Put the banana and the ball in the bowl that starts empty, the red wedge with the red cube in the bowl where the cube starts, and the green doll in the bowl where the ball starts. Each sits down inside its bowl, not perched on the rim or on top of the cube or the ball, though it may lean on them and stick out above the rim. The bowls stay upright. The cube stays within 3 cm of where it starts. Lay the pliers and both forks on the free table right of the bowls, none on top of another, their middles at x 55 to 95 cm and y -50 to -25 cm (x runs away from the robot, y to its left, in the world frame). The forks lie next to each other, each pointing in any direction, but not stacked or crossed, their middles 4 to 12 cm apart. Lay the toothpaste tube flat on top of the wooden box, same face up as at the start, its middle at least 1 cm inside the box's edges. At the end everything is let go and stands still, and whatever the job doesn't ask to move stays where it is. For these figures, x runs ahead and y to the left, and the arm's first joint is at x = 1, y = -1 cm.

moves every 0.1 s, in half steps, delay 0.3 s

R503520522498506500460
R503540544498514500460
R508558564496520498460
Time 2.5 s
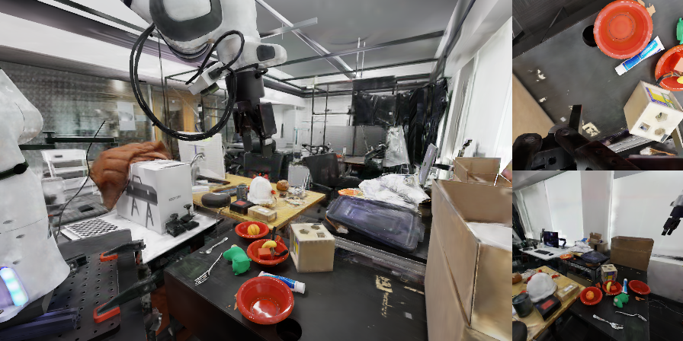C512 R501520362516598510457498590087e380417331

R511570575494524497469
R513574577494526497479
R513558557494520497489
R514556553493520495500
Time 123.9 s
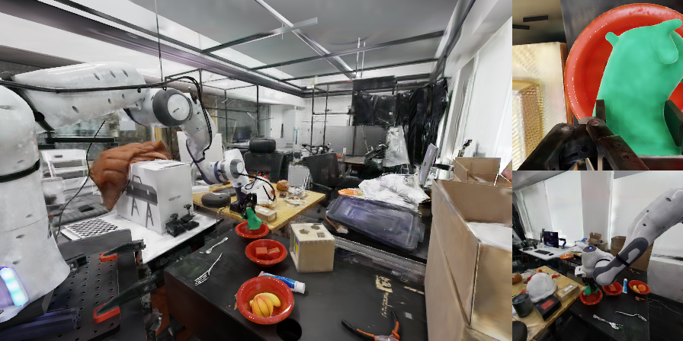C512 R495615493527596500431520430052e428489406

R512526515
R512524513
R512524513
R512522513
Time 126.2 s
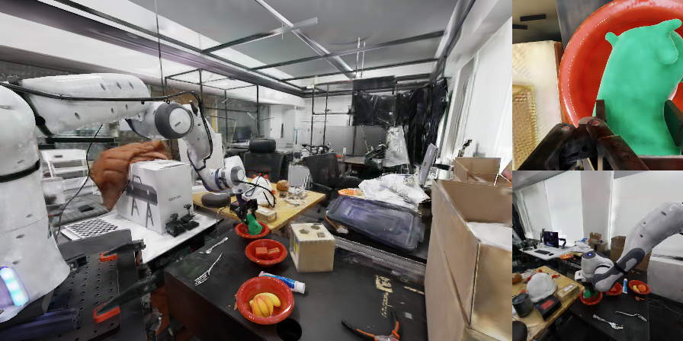C512 R495623494528596501431521431051e428498407

R499500494
R500500496
hold
hold
R500498498500500500526
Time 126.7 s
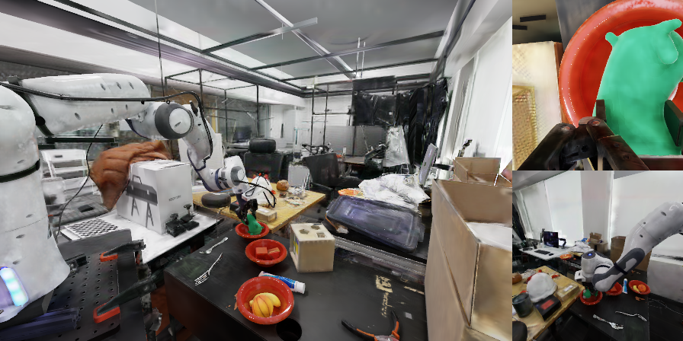C512 R495623494528596500431520431051e428498407

R500496500500500500526
R500496500500500500526
R500496500500500500518
R498498498500500500509
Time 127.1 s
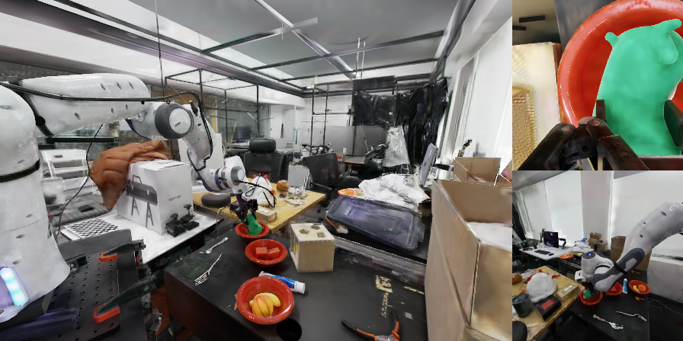C512 R495623494528596500430520431055e428498407

hold
hold
hold
hold
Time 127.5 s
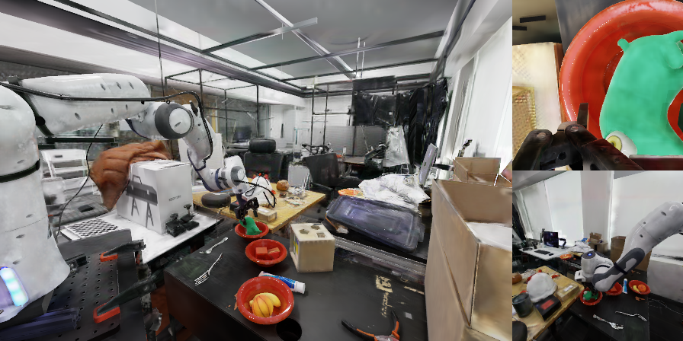C512 R495623494528596500431520431077e428497407

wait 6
R492478499
R488458499
R473430495502508502500
R461408491502514504500
R440408473507528507500
R422416457509538511500
R410434442512546513500
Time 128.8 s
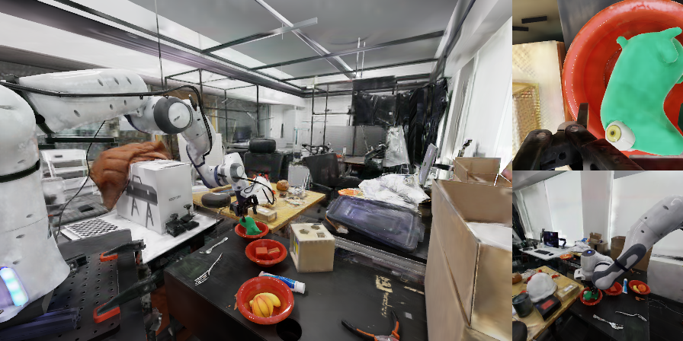C512 R494618494528596500429521433077e427492407

R408448437514550514500
R431468450511536511500
R436476451511538511500
R436478453511542511500
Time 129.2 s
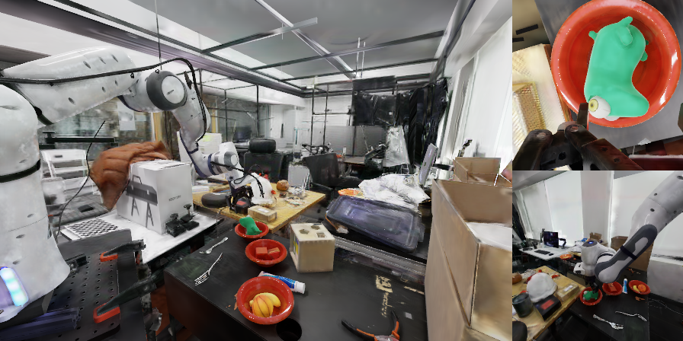C512 R485606491525597499417520448077e424476406

R430484452513548510500
R426486453513552510500
R424496453513554510500
R424504453513554510500
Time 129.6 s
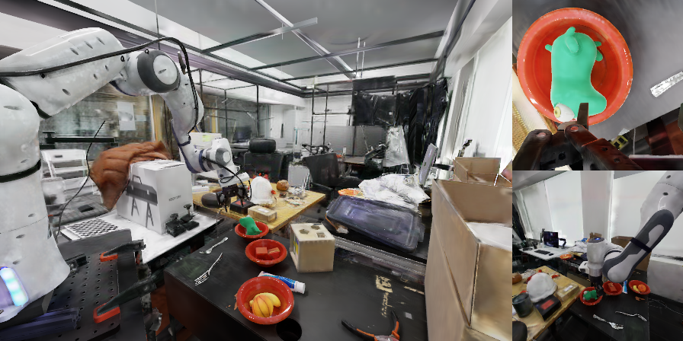C512 R474603483519598497407517467077e421465404

R430522458511554511460
R437534461511554511460
R450552470511554511460
R459564477511556509464
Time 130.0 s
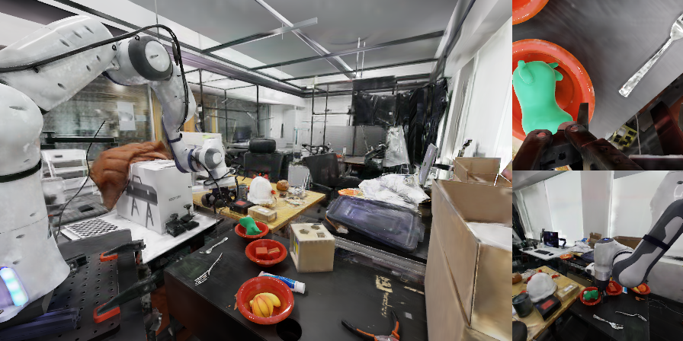C512 R462604476513599497401512494075e417459402

R474572487509552509474
R486576500507544507484
R497568510507534505494
R502562518508528503500
